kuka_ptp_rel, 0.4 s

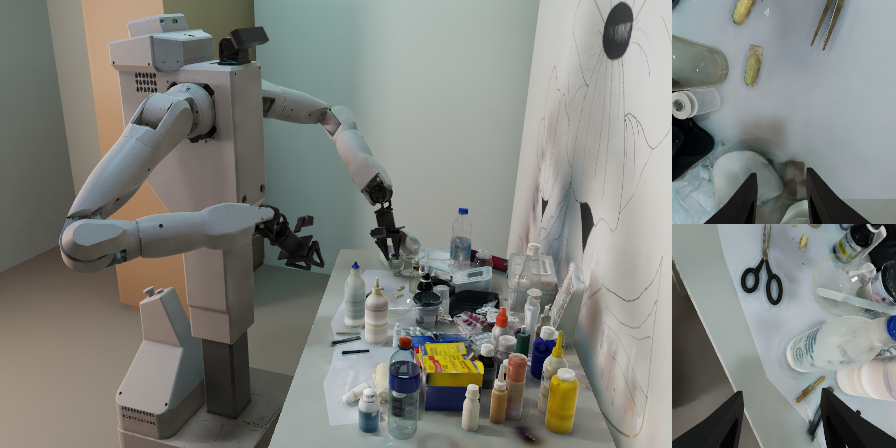R joints 10 -59 19 131 -1 -35 36, 407 -163 178, 43 51 -74, 90 -25 35, 47. L joints 57 59 -89 -105 11 36 34, 531 201 79, 28 -23 -93, -96 -2 -28, 30. Camera 1026 -1645 886, -33 88 -34, 94 35 0

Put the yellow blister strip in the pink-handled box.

R: GRIP(48.1)
L: PTP_REL {A1 1.37, A2 -6.89, A3 -2.17, A4 6.83, A5 -6.56, A6 -8.67, A7 4.48}
L: GRIP(31.1)
